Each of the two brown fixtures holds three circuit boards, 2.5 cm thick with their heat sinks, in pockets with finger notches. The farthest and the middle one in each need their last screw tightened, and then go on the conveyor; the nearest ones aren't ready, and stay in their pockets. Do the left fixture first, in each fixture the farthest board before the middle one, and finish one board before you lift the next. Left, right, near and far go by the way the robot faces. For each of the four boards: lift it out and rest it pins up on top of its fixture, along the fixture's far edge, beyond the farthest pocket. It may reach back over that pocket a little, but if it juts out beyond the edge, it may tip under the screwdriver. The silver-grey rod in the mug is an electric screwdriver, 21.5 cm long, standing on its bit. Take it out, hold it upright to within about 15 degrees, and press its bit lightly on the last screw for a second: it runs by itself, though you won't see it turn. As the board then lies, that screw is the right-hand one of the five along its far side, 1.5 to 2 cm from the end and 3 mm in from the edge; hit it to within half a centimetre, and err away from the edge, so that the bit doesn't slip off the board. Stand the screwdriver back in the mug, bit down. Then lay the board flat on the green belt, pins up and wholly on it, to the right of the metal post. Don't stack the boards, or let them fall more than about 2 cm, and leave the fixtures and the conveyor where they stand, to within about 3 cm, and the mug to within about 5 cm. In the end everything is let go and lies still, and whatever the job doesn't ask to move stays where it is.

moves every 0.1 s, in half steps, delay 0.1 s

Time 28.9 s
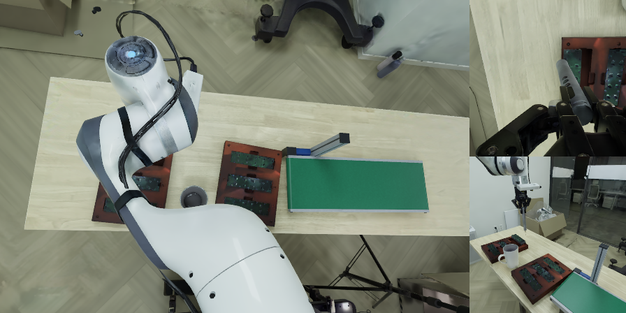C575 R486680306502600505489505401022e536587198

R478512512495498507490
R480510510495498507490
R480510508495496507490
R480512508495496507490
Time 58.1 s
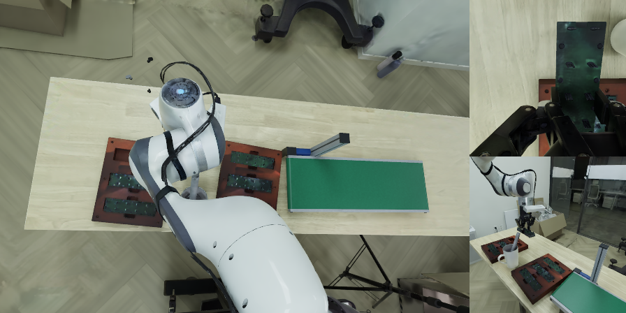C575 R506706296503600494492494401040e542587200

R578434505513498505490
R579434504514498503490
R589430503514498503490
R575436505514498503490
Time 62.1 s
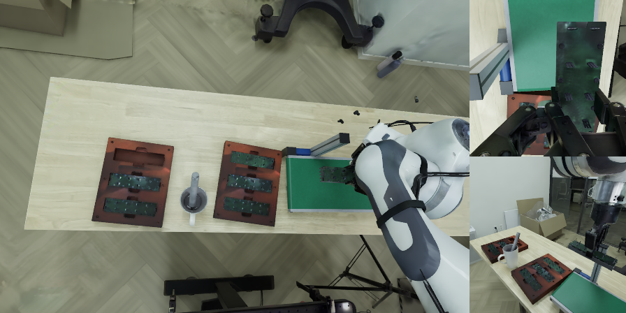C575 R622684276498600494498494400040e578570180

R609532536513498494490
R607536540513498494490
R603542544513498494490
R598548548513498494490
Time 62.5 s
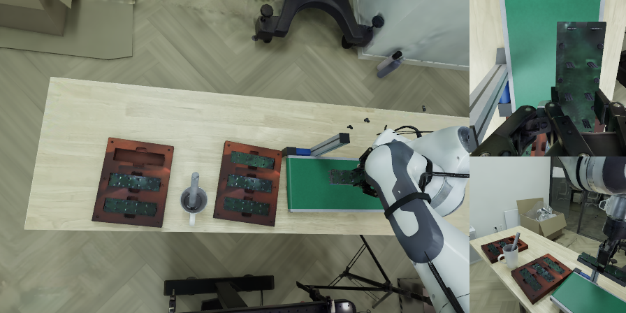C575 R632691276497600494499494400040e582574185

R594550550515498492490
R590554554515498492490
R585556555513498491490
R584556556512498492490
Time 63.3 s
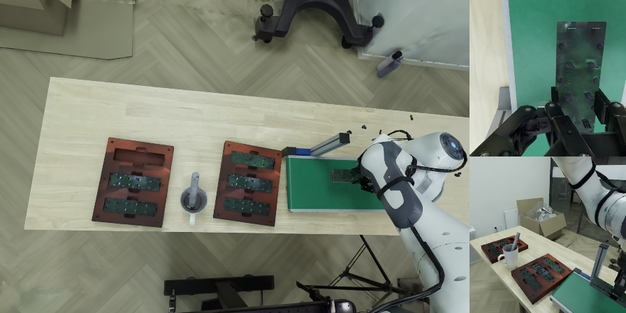C575 R647717281497600494500494400040e593593197

R555528545515500492490
R548520540515500492490
R544516539515498492490
R541510536513498494490
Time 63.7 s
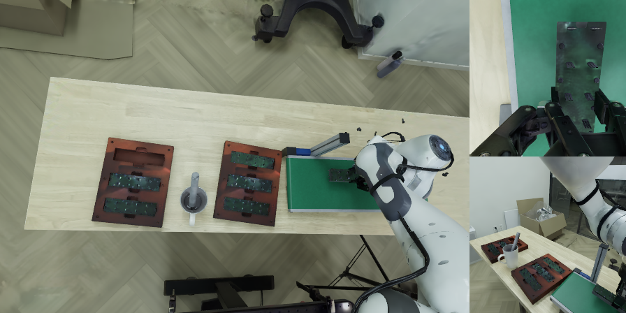C575 R649726283497600494500494400040e595600200

R539506534513498494490
R538500533513500494490
R537496531515500492490
R537494531513500491490
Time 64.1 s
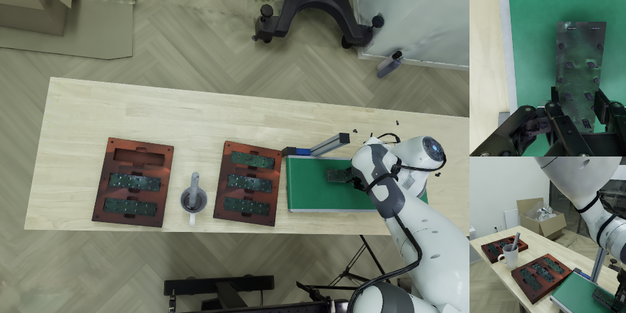C575 R650730283497600494500494400040e596603201

R535488530513500491490
R537492531513500491490
R537498531513500491490
R537502531513500491490
R537500531513500491490
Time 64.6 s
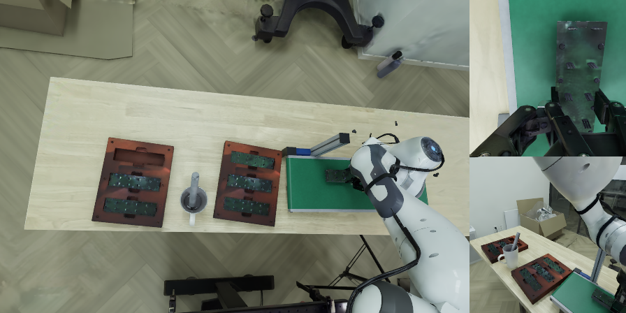C575 R649731283496600494500494400040e596604201

R537498531513500491490
R537496531513500491490
R537496531513500491490
R537496531513500491490
R537496531513500491490
R537496531513500491490
R537496531513500491490
R537496531513500491490
R537496531513500491490
R535496530512500492490
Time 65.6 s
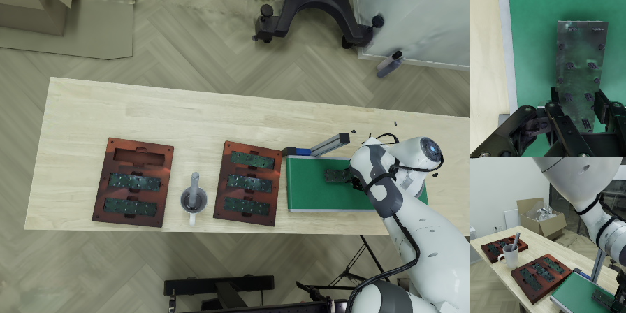C575 R650731284497600495500495400040e596604202

R535496530512500492490
R535496530512500492490
R535496530512500492490
R536496527512500492490
R536496527512500492490
R536496527512500492490
R536496527512500492490
R536496527512500492490
R536496527512500492490
R536496527512500492490
R536496527512500492490
R536496527512500492490
R500500500500500500490
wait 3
R500500500500500500516
R500500500500500500516
R500500500500500500516
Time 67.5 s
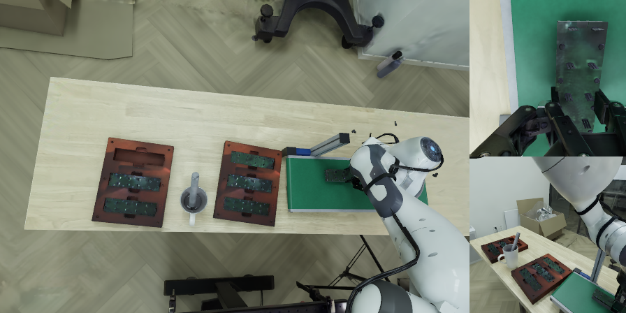C575 R649732284496600494501494400045e596604202

R504496502501500499510
R511486503
R514482506
R513482505
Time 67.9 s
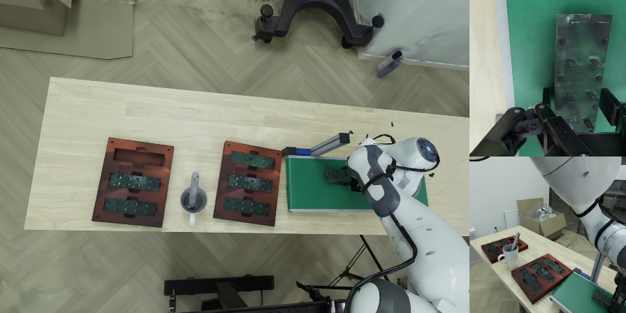C575 R649733284496600494501494400056e596605202

R507486502
R503490500
R500494497
R499498496
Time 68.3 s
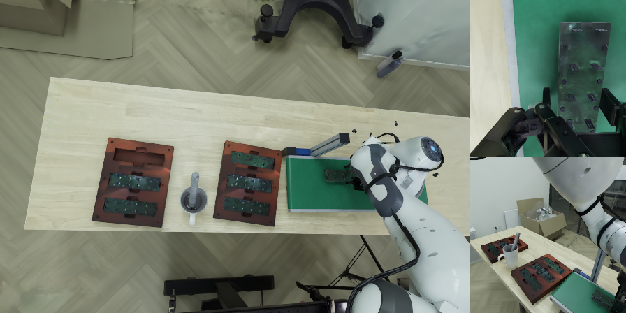C575 R650731285497600495500495400056e597605202

R497502494
R497502494
R497502494
R497502494
hold
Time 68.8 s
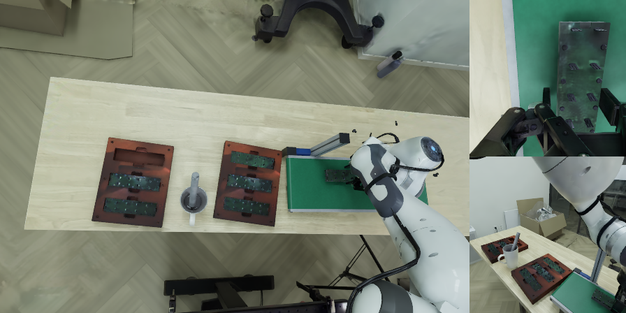C575 R650731284497600495500495400056e597604201

hold
hold
hold
hold
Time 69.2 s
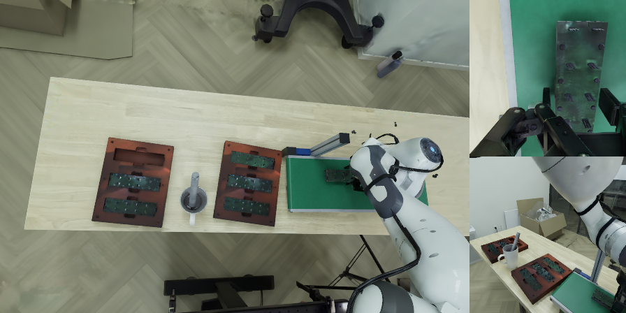C575 R650731284497600495501495400056e596604201

hold
R501470501
R501440501
R496394498499500501492
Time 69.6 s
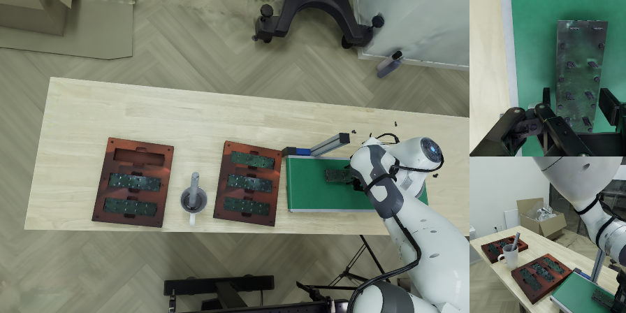C575 R650729285498600496501496400056e596601200

R488360490497502503492
R464344473497502503494
R445342461
R425350447494504503500
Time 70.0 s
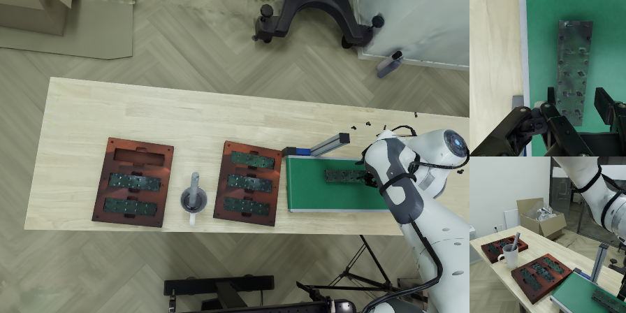C575 R649708285498600498501498400047e592591195

R412358437494504503500
R407364433497504503500
R405366432
R404378436
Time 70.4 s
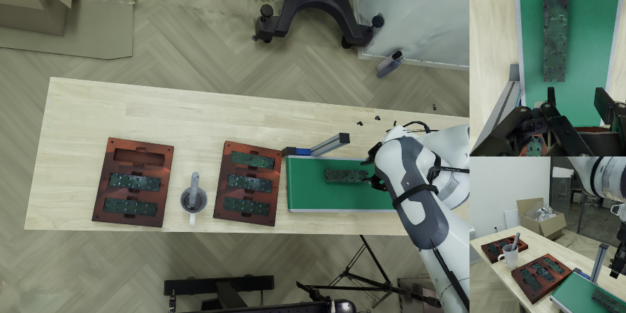C575 R637688279498600498500498400047e584575185

R402390443
R399410454497504503500
R398426463
R401444471
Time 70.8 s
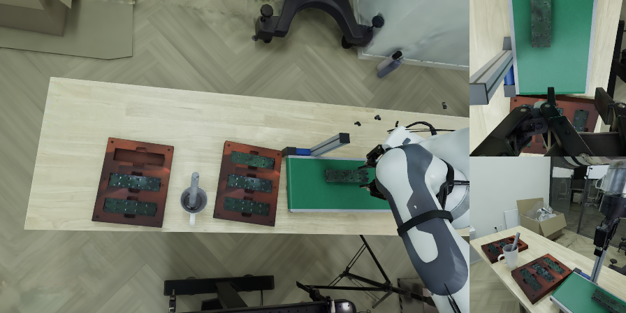C575 R624674274497600498499498400047e577566175

R403456477497504500500
R406464483
R434474487
R434482493
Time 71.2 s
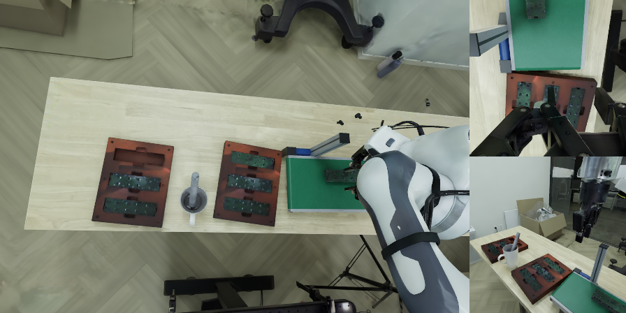C575 R607668271498600498499498400047e570561167

R429488497499504501500
R421490502
R412496507
R407498511503504500500
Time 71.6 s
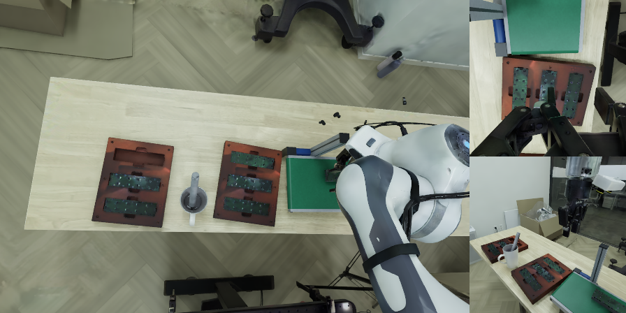C575 R596668270497600497498497400047e567559164

R410502514
R410504517504506499500
R411506519503506500500
R413506520
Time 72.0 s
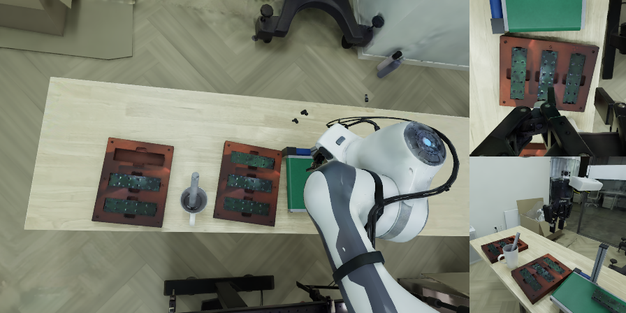C575 R581670271497600497497497400047e564559163

R413506523
R413506523
R412506526506504500500
R412508526506504500500
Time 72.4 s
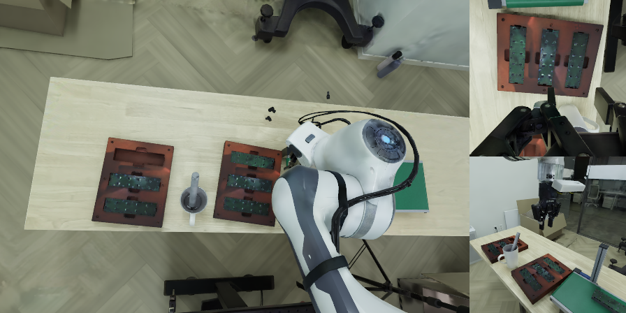C575 R566672272497600497497497400047e562559163

R411508527
R411508527
R411510530
R411514533
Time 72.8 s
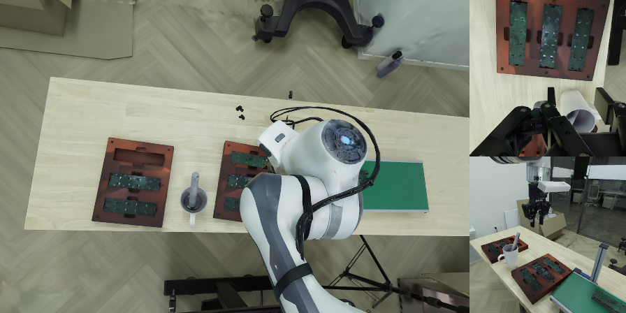C575 R554673272497600499496499400047e559559164

R412516534503504500500
R409518537
R408516538503506500500
R408516541
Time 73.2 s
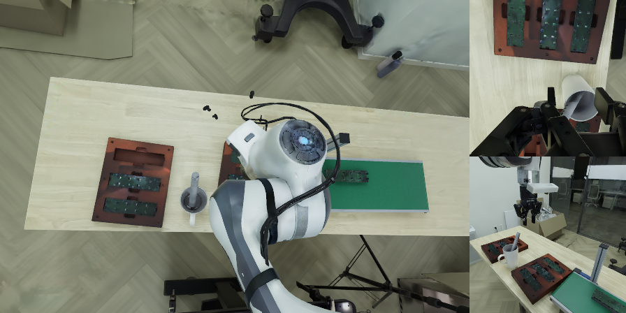C575 R538676272498600500496500400047e557560166

R406518542
R406522545
R412524545
R434518544
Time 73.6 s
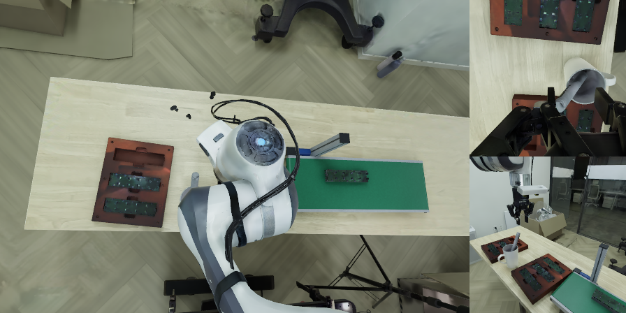C575 R525679273499600500495500400047e554561169

R444518543
R453516543501506501500
R454514542503506503500
R457514539
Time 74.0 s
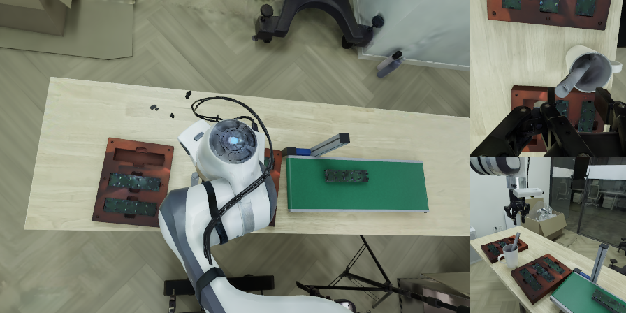C575 R518682274499600500495500400047e553562172

R461512538
R469508537
R471506537
R473506536
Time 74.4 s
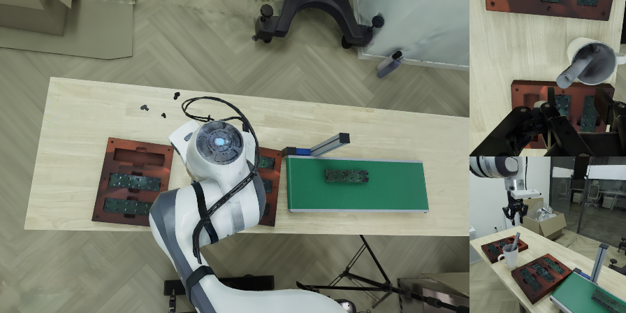C575 R514684274498600501494501400047e552564174

R473506536
R473506536
R479504536
R483502535
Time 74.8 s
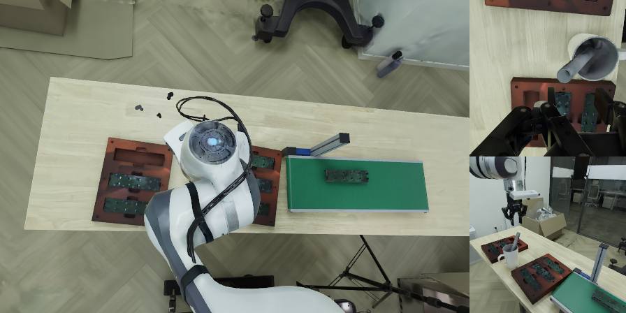C575 R511685274498600501494501400047e551564175

R487502536
R488500535
R490500534
R490500534
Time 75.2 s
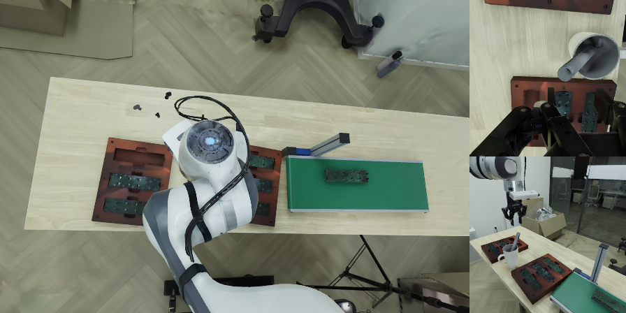C575 R511685275498600501494501400047e551565176

R490498531
R492498524
R497496514
R498496504
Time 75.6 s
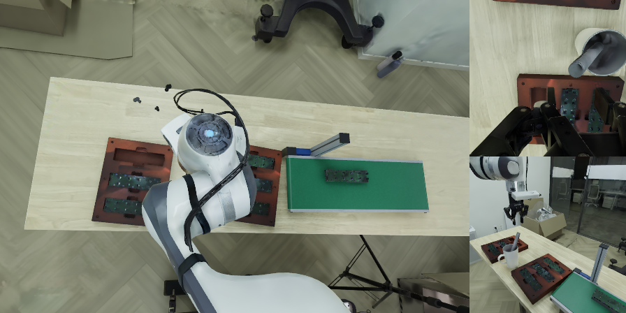C575 R510686279497600502493502400047e551566178

R503496497
R503496492
R503496492
R503496492
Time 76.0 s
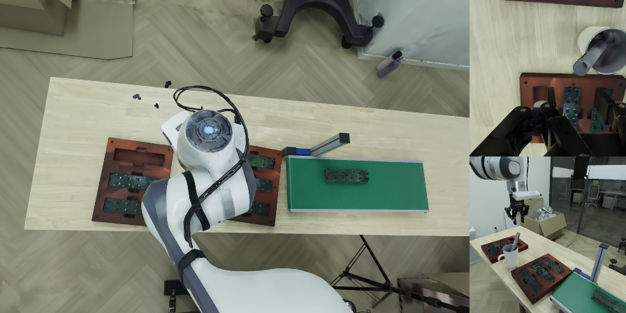C575 R509686280497600502493501400047e551567179

R503496494
R503496494
R502496496
R502496496
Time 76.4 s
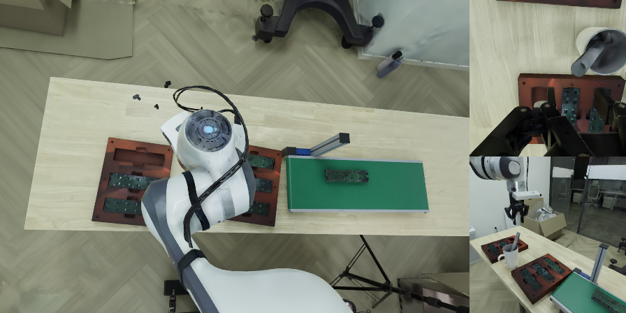C575 R509685279497600501493501400047e551567179

R503496497
R503498497
hold
hold
R476516497
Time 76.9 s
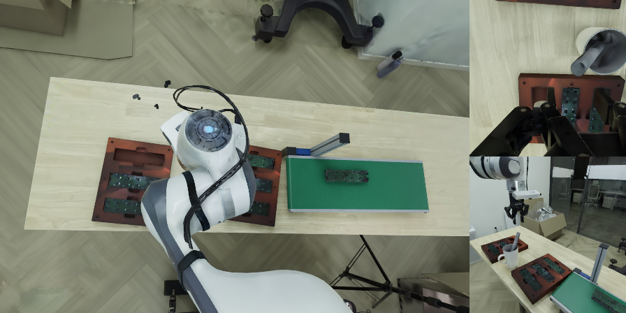C575 R510685279497600501493501400047e550566179

R449532498
R426546499
R413562503
R410570514503502500500
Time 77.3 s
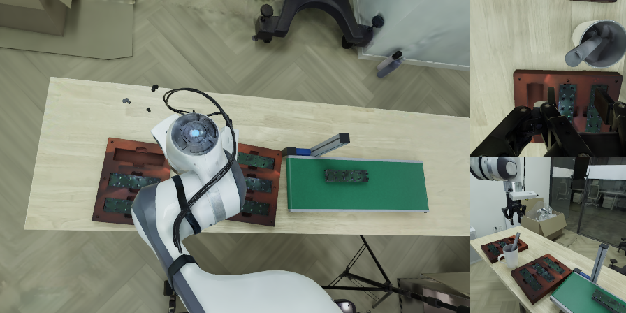C575 R503688276499600500493500400047e548568180

R413574523
R414578527506502503500
R417580527504502504500
R419582527504502504500
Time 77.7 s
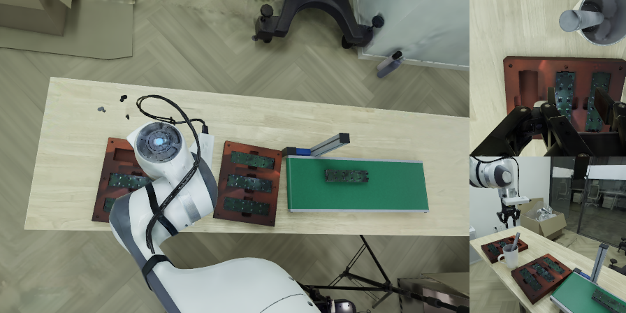C575 R491697275499600500492500400047e544573186

R419582527504502504500
R419584527506504503500
R419584527506504503500
R421586526506502503500
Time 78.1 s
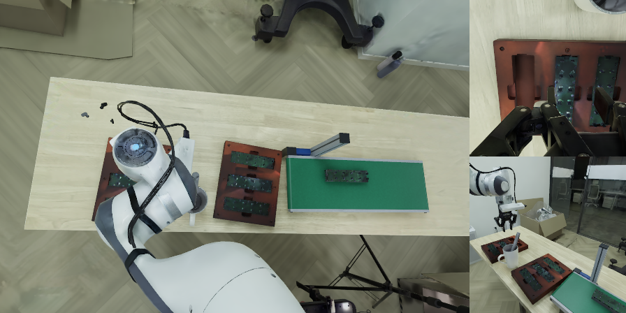C575 R481706275499600500492500400047e539578191

R422588525506502503500
R427588526506502500500
R446568527
R458566528
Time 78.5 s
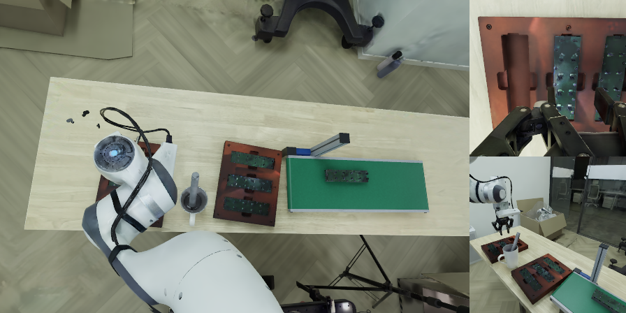C575 R470717275499600501491501400047e533586196

R469564528506502503500
R473564527506502503500
R479560525
R482556522
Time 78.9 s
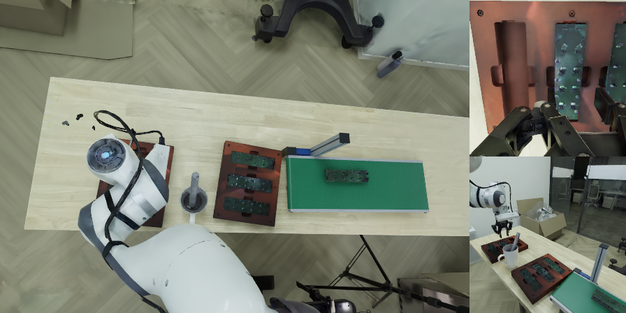C575 R467723276499600501490501400047e530591199

R485548522
R488544519
R489540521
R491540519
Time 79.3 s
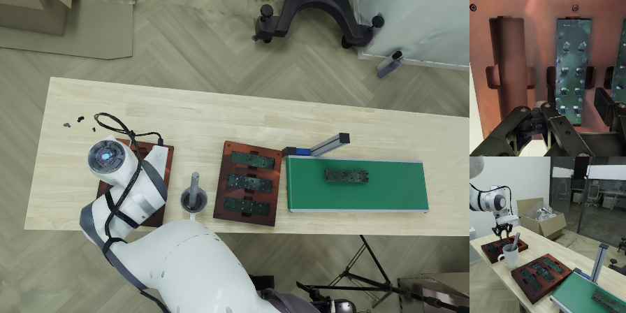C575 R466727276499600501490501400047e529594200

R491540519
R492536518
R492532518
R494528517
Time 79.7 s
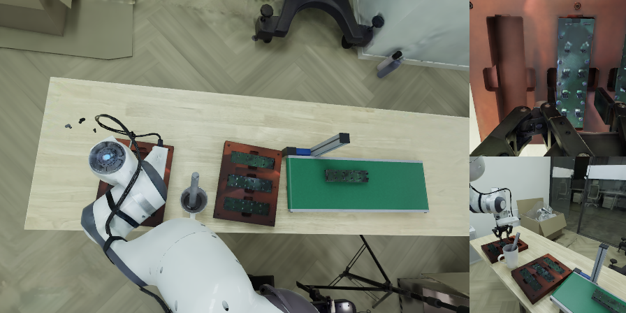C575 R466730276499600501490501400047e528596201

R494524517
R494522517
R494520517
R494520517
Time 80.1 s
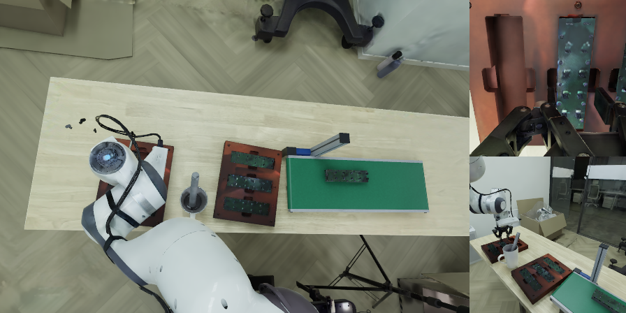C575 R465730276498600501490501400047e528597201

R495518513
R495514510
R498508507
R500502503
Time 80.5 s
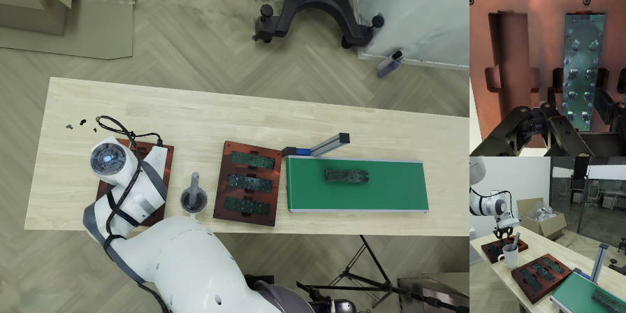C575 R465733278498600503490503401047e527599202

R501496501
R501496499
R501496499
R503496497
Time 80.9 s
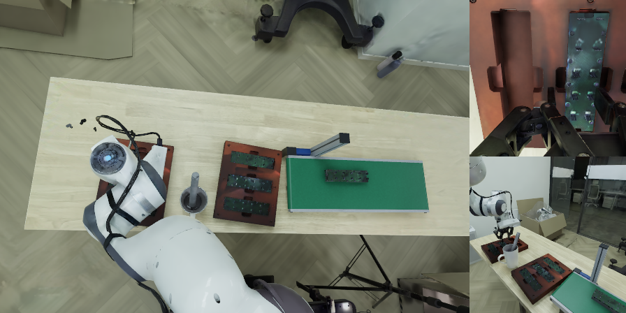C575 R465733279498600503490503401047e526599202

R503498497
R502498496
R503498497
R503498497
R502498496
R505504493
R508510490497498497500
R508516488
R509522483496498496500
R509528481494500497500
R509530481494500497500
R511528482494500497500
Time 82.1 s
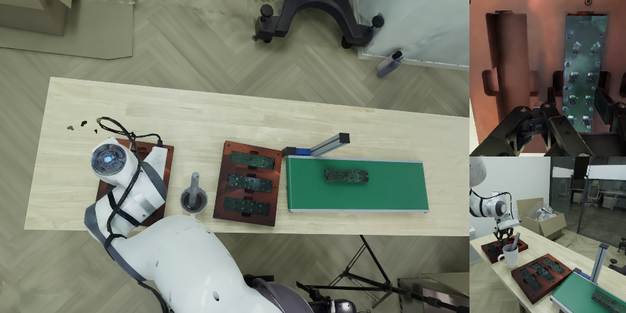C575 R465736277499600502491502400047e526600202

R509524483
R508520485
R506516486
R505514487497500497500
